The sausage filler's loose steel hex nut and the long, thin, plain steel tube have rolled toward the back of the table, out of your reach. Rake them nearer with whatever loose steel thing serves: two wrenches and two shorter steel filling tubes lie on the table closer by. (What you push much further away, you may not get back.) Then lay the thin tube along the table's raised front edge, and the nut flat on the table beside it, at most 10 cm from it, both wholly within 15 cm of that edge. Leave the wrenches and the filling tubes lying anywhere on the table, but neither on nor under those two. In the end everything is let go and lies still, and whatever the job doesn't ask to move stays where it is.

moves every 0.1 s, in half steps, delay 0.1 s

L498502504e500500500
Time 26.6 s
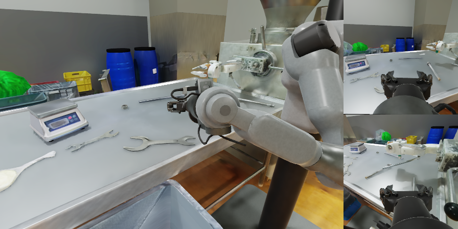C523 R680552546428559537547501588090e766517431 L505552410474527593596498528089e603569334

L495508515e496500500
L493514534e493502501
L491520553e486502502
L491526571501502498500e481502502
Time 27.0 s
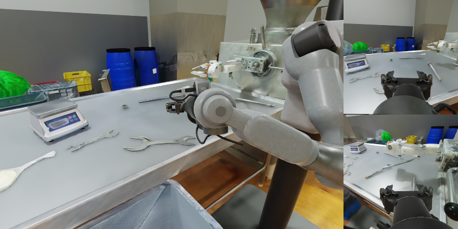C523 R680552546428559537547501588090e766517431 L504554414473527593596498528089e603569334

L493534585e477502502
L498538598501504498500e474502503
L507542609e471502504
L516546618499506497500e470502504
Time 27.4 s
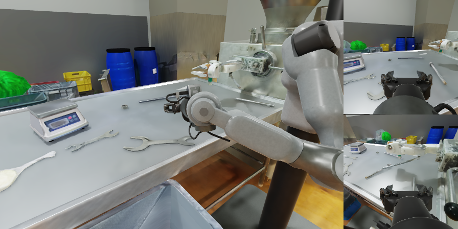C523 R680552546428559537547501588090e766517431 L501561432473527593596497528089e599569335

L528550624497506496500e467502504
L541552625e469502505
L556554625498504499500e469502505
L569554622496506498500e466500506
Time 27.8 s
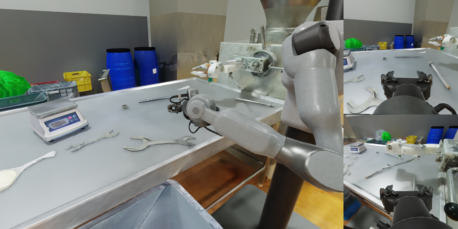C523 R680552546428559537547501588090e766517431 L507574459475529592596496527089e592570336

L581554615496506498500e464500507
L590556606495504497500e464498505
L600556593495504497500e464498505
L608554581495506497500e466498506
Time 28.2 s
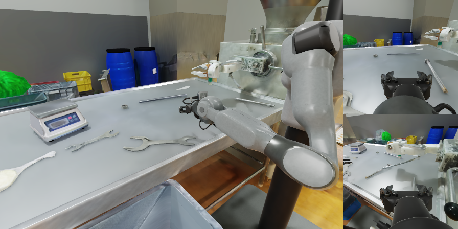C523 R680552546428559537547501588090e766517431 L523585480476533591596497527089e585569337

L611554565492506498500e468498507
L611550552492504498500e469496505
L610546538494504499500e470496504
L605544525494504499500e471496504
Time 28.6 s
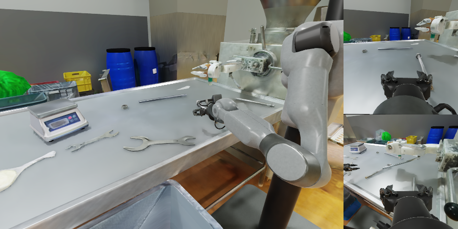C523 R680552546428559537547501588090e766517431 L544596491477538590597497526089e579569338

L598540512491502500500e473496505
L591534505493502501500e478496505
L581530500494504499500e480496504
L564526495493502501500e483496503
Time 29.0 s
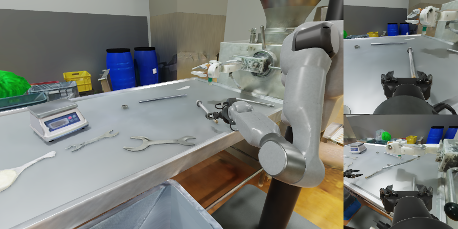C523 R680552546428559537547501588090e766517431 L562604492478543588597499525089e574568338

L550518492e486496502
L538512494497502501500e488496501
L522508495e493498501
L509500500e497500501
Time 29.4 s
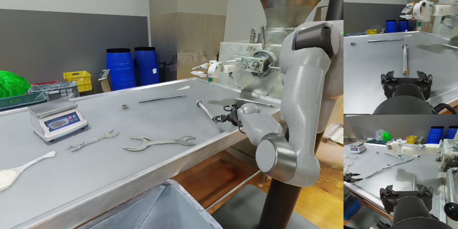C523 R680552546428559537547501588090e766517431 L569608490478545586597500525089e572567339

hold
hold
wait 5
L493514523500502500485
L487526547500502500485
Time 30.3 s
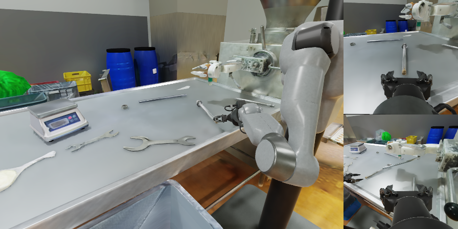C523 R680552546428559537547501588090e766517431 L569608492478545587597501524085e572569341

L483534551498500499473
L486530544498500499481
L488526536500500500489
L494518522e485506524
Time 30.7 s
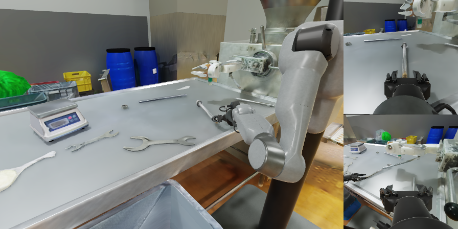C523 R680552546428559537547501588090e766517431 L566612500479545587597501524060e571573348

L496514518498500499483e482504520
L493514519498502499483
L493512519500500500489
L498512514
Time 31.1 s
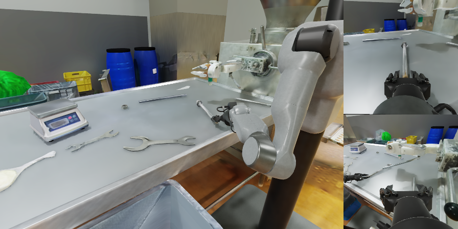C523 R680552546428559537547501588090e766517431 L565615504479545587597501523044e569574352

L499510513
L497508512
L498506510
L500506509e487498509
